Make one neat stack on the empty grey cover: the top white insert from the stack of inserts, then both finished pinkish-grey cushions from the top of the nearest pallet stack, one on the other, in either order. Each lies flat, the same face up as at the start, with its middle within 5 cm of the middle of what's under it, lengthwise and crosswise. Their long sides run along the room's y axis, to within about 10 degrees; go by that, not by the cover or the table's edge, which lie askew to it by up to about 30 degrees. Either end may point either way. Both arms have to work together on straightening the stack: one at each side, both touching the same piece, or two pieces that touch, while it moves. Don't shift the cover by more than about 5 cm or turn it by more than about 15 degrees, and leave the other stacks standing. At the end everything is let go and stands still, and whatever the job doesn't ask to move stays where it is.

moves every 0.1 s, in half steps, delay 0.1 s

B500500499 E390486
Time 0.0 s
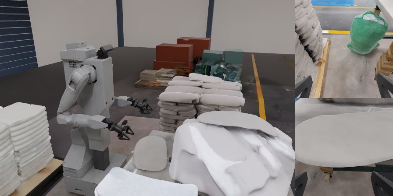C520 R465726634587540472469502405089e317709689 L505721751588537469467499405089e352710794 E497548

R499502496 E390486
R498502496 E426494
E481499
hold
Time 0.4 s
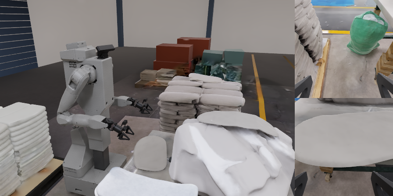C520 R465726634587540472469502405089e317709688 L505721751588537469467499405089e352710794 E478546

hold
R501500494e500500497
R503500485493498501500e502502490
R504500468486496502500e505504478
R506502448481496503500e509508464
R509498433477494504500e514510452
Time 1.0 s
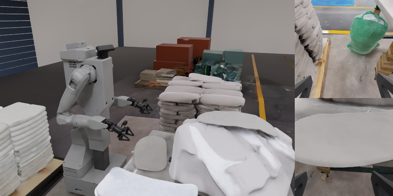C520 R465727630587540471470496405089e317710686 L505721751588537469467499405089e352710794 E478546

R512494420471492503500e517510442
R513490406467492504500e519510432
R514486392462490508500e523510424
R514482382459490510500e528508417
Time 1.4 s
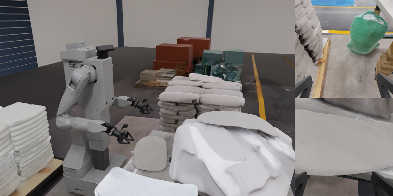C520 R467727614587537469477476406089e320712675 L505721751588537469467499405089e352710794 E478546

R514472369459490510500e530504410
R510468362459490513500e530500408
R505460350456492516500e533496405
R502452345456494519500e533490402
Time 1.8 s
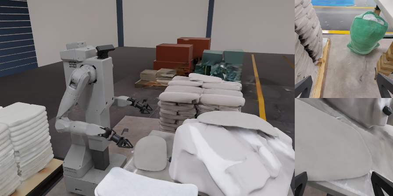C520 R468723587586536464487448416089e325712658 L505721751588537469467499405089e352710794 E478546

R496444342457496520500e533486402
R488434338458496522500e535480404
R481426336461498522500e534476407
R474420340462502523500e534472409
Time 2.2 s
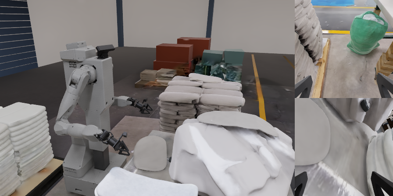C520 R465712555582538456500424435089e331709639 L505721751588537469467499405089e352710794 E478546

R469416347465504524500e532468414
R464412353469506523500e529466419
R458412361472508523500e528464425
R454410372475510520500e525464433
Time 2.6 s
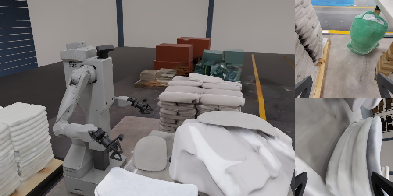C520 R457697524573540445513412454089e337703623 L505721751588537469467499405089e352710794 E478546

R452414389478510518500e521464441
R454424403483510517500e518468449
R456434419487510516500e515470456
R465444436489508512500e513476466
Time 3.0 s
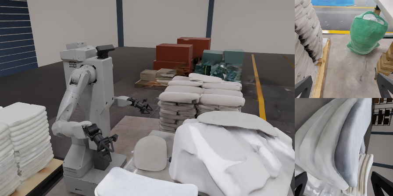C520 R446682503563541434522409464089e341697612 L505721751588537469467499405089e352710794 E478546

R473456455492506506500e508482475
R484476474495504504500e506490485
R494492489e503496495
hold
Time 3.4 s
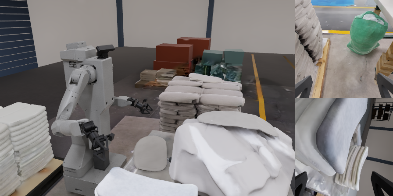C520 R441674495558541429525409468089e342694608 L505721751588537469467499405089e352710794 E478546

hold
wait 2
R517514486
R533530470
R540536464
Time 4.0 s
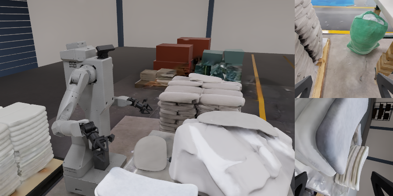C520 R443676493558541429525409468089e344693607 L505721751588537469467499406089e352710794 E478546

R539530462502500499500
R529520466
R524518472
R518518477
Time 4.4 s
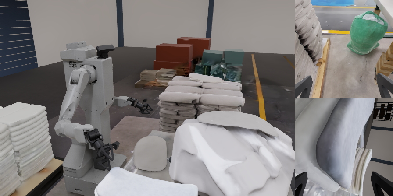C520 R450684486558542430525409467089e351692604 L505721751588537469467499406089e352710794 E478546

R517520480
R515518480
R513516481
R514516483
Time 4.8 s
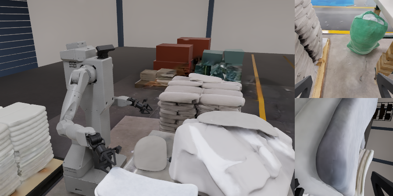C520 R453688482558542430525409467089e354691603 L505721751588537469467499406089e352710794 E478546

R516518482
R508520491501500502486
R498522501501500502486
R495520507500498500478
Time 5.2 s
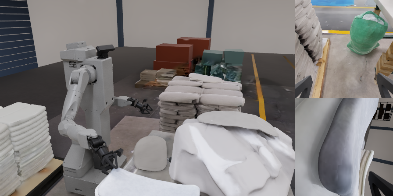C520 R455690479558541430525409467078e357691602 L505721751588537469467499406089e352710794 E478546

R494522508498498501485
R494522508500500500473
R495518507500500500481
R497512505500500500460
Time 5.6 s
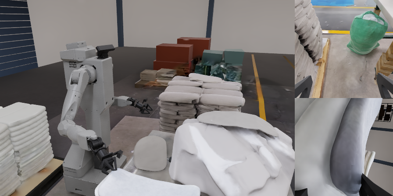C520 R455694481558541430526409468049e356691603 L505721751588537469467499406089e352710794 E478546

R497506503500502500460
R497506503500502500460
R498504501500500500460
R498506501500500500460
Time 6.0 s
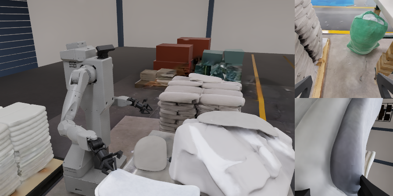C520 R455694481558541430526409468046e356692603 L505721751588537469467499406089e352710794 E478546

R498496501
R498486501
R498470501497500497490
R499454498496500495490
R500446497495500494490
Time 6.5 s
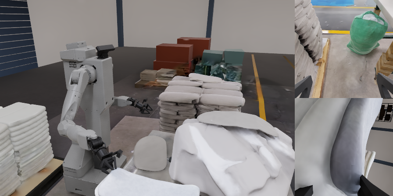C520 R454693482558542430526409468046e356692603 L505721751588537469467499406089e352710794 E478546

R502442496493500495490
R502456496495500497490
R501470494
R499484496
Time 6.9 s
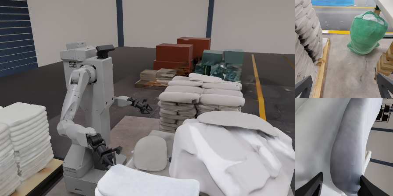C520 R454687482559540429525408470046e355691602 L505721751588537469467499406089e352710794 E478546

R499486496
R499486496
R500486497
R500488497
R502492499
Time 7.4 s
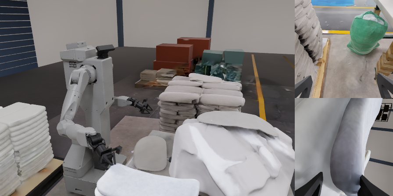C520 R454686481559539429525408470046e355691602 L505721751588537469467499406089e352710794 E478546

hold
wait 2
R487498506499502498490
R472498513
R451504525499506498490
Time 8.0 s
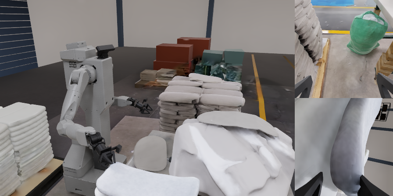C520 R453683481559537428523407471046e354691603 L505721751588537469467499406089e352710794 E478546

R439520533501508502490
R435532541503506503490
R436532542
R435522541
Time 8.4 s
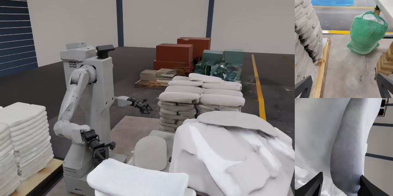C520 R442682487556535425520406471046e345695608 L505721751588537469467499405089e352710794 E478546

R435520541503502503490
R438520544
R440520547
R442522549503496503490
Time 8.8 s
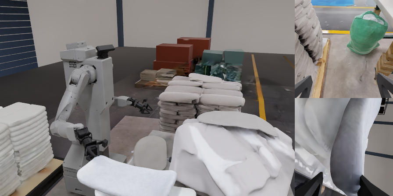C520 R429682494555535424520406471046e335698616 L505721751588537469467499405089e352710794 E478546

R440522550503492503490
R441520551503490503490
R443520553501490502490
R448520556501488502490
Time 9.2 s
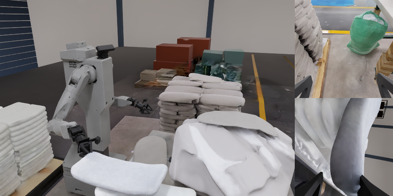C520 R418682502559535427521406472046e325700625 L505721751588537469467499405089e352710794 E478546

R450520559503486503490
R453518562503480503490
R456516565501476502490
R461516569501474502490
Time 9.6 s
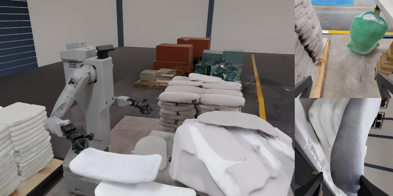C520 R409682514568535435525406476046e315700634 L505721751588537469467499405089e352710794 E478546

R468518571503470503490
R479516572503466503490
R485514572501464502490
R498518572501462502490
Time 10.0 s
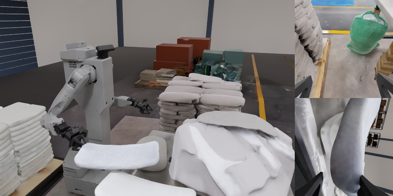C520 R405684527580535452530406482046e305697641 L505721751588537469467499405089e352710794 E478546

R506522570501460502490
R516534563501462502490
R522540557501464502490
R529548554503468503490
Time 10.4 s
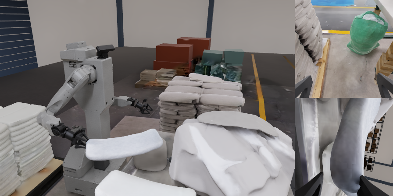C520 R408687541591534475533406492046e299693642 L505721751588537469467499405089e352710794 E478546

R531548547501470502490
R535550542500472500490e485476473
R538550539501474502490e483470464
R535550536501476504490
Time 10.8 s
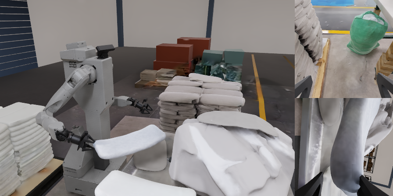C520 R416695551594533495533406499045e298692639 L505721751588537469467499406089e352710794 E478546

R534552534501476504490
R541548531502480499490e502478459
R545548533502480499490e498468450
R541544528500480503490
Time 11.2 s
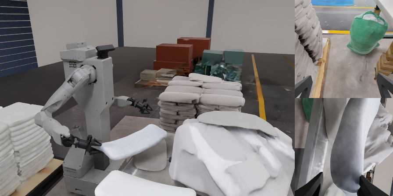C520 R425705558594533510533406504045e299689633 L505721751588537469467499406089e352710794 E478546

R540548524498482504490
R550546526501486502490e517482452
R553542529503486500490e514468442
R553538523498484501490e519466435
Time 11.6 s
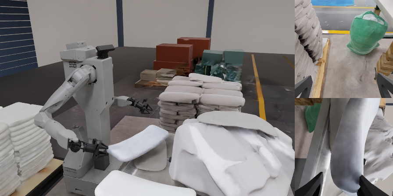C520 R434714565592533522533406507045e303687625 L505721751588537469467499406089e352710794 E478546

R550540516498486504490
R550534516500492503490
R547522516502494499490e523476452
R539516512500496497490e515460443
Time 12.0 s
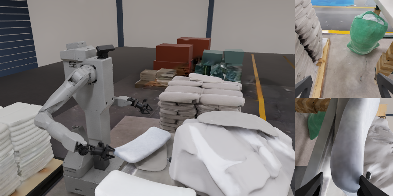C520 R444721569589535529533406511045e307683615 L505721751588537469467499406089e352710794 E478546

R520512502e506452445
R512510498498496504490
R511514504
R513522510e509466464
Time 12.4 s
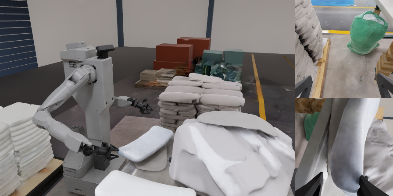C520 R450722570589535531532406513045e310676606 L505721751588537469467499405089e352710794 E478546

R514516507e508456457
R511506501500498500490
R510504497
R510512502501498502490e512474474
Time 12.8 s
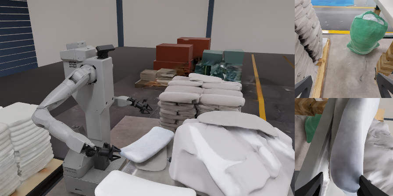C520 R453724571588534532532406513045e312671600 L505721751588537469467499406089e352710794 E478546

R506518508e512466467
R503508500
R502496493
hold
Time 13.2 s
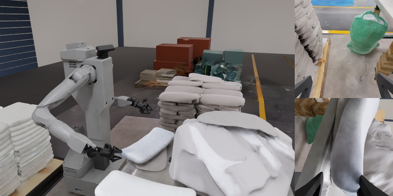C520 R454726572588535533533406513045e313667597 L505721751588537469467499406089e352710794 E478546

R496506501
R496508501
R496506501
R496506501
R497506500
R497506500
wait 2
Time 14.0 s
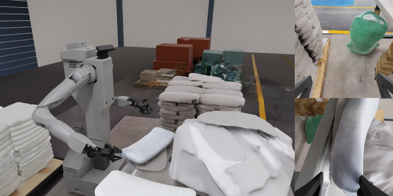C520 R454726572588535533533406512045e314667597 L505721751588537469467499406089e352710794 E478546

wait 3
R502506499
R502514499
R505516496
R506516495e515482480
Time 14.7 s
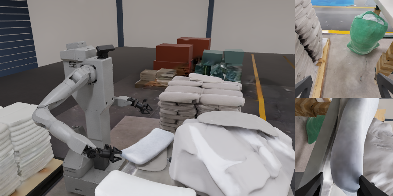C520 R454728572587536533533407512045e314668596 L505721751588537469467499406089e352710794 E478546

R508514494e515476474
R505512491497498503490
R509490490497500503514
R509482495498500501512
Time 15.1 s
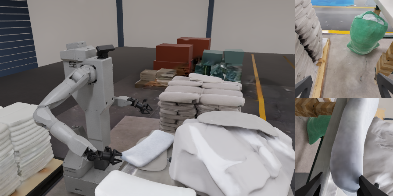C520 R454732572588535533533406511045e316666594 L505721751588537469467499406089e352710794 E478546

R502480499498498501526e500468482
R495484497497498503519e498460478
R477486491497498503522
R463488487497500503514
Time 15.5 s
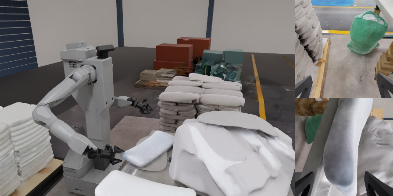C520 R455727571588534533532406511074e316661592 L505721751588537469467499406089e352710794 E478546

R457478486498500504511
R458468493499498506505e466460500
R467456491501498504506
R470456486500502503500
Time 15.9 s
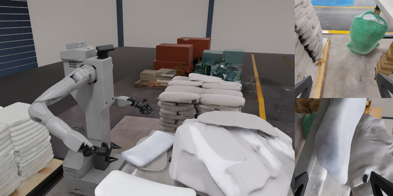C520 R449718567589533532531405511087e310656592 L505721751588537469467499405089e352710794 E478546

R473462480501504502500e467516530
R476464478504506499500e473532536
R484462469507510496500
R492456462505510496500
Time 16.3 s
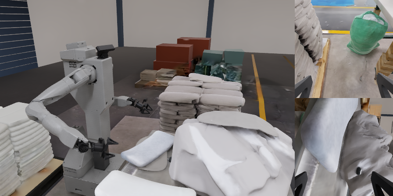C520 R445708562591531529530405507089e305657596 L505721751588537469467499406089e352710794 E478546

R498448460503508495500e496522517
R495454460503508495500e498530520
R496478477503506495500
R498496491
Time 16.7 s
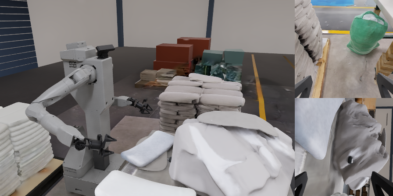C520 R445698555594525524525403503089e304660598 L505721751588537469467499406089e353710794 E478546

hold
R498504501
R498506501
R498506501
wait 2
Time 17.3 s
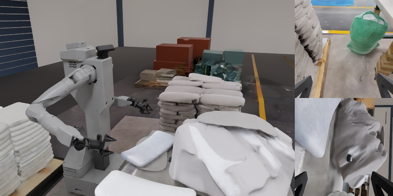C520 R445698554594525524525403502089e304661599 L505721751588537469467499406089e353710794 E481547

E680550
E680550
E644518
E571499
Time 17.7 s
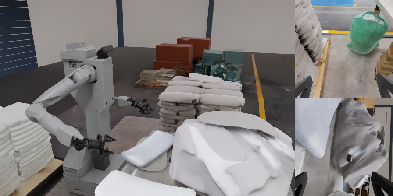C520 R445698554594525524525403502089e304661599 L505721751588537469467499406089e353710794 E501556

E518499
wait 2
L500498506502500500500e500500504
L501498522512502497500e501498514
L503496546522504493500e500494530
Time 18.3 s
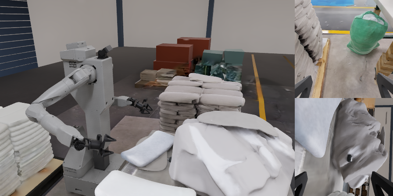C520 R445698554594525524525403502089e304661599 L505721751588537470467501406089e353710795 E514556

L505494570534506492500e499490550
L506490586544508491500e500486564
L506484596551510489500e503482572
L505480606557512490500e503476580
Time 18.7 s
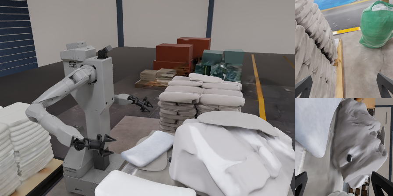C520 R445698554594525524525403502089e304661599 L507720766589539476464527411089e353708804 E514556

L505476610562512492500e504472586
L507466612564512492500e508468588
L509458610566512494500e510464588
L509452606566512496500e512460585
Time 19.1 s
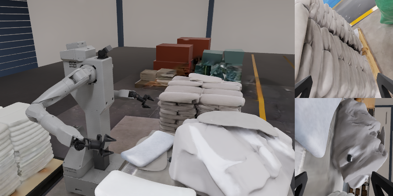C520 R445698554594525524525403502089e304661599 L508714789590542487460564434089e354703820 E514556

L508446598564510496500e513460581
L510442590560508496500e515458575
L509442578554506498500e516460567
L510446565548504499500e516464559
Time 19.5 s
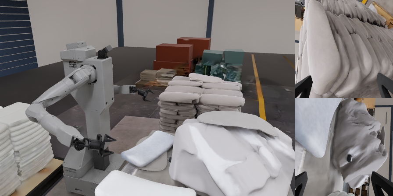C520 R445698554594525524525403502089e304661599 L510703810590543502460587471089e357695834 E514556

L509450549540502497500e513470547
L506462536528502498500e510476533
L503478518516502499500e505484520
L500494506506502502500e501492510
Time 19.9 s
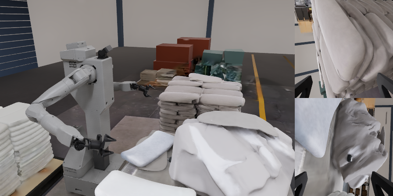C520 R445698554594525524525403502089e304661599 L512694820591539512461592494089e359690843 E514556

hold
hold
hold
hold
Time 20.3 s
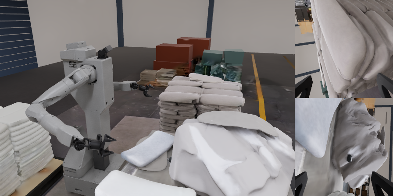C520 R445698554594525524525403502089e304661599 L512694820591540512460592495089e360690844 E514556

L524512506
L547524515
L565530520
L567524518e558526494
L561522514e552522493
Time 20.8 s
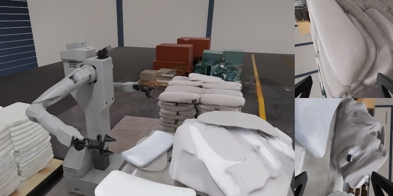C520 R445698554594525524525403502089e304661599 L520699823591541512459591496089e366692844 E514556

L555522512500500496500
L545514507
L536510506
L532504504
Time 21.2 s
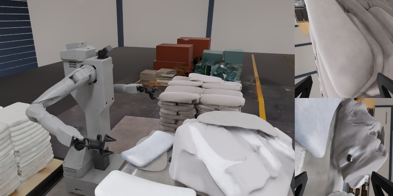C520 R445698554594525524525403502089e304661599 L530704826591540512460592496089e375695843 E514556

L532498502
L530498504
L530498504
L516502499500500500483
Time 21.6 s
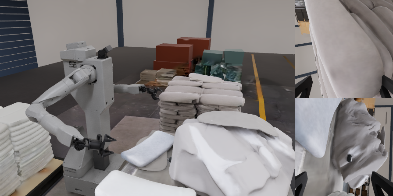C520 R445698554594525524525403502089e304661599 L535705826591540512461592496089e380696843 E514556

L502502498500500500483
L494502498500500498475
L492502499500500498484
L494498498500500498478
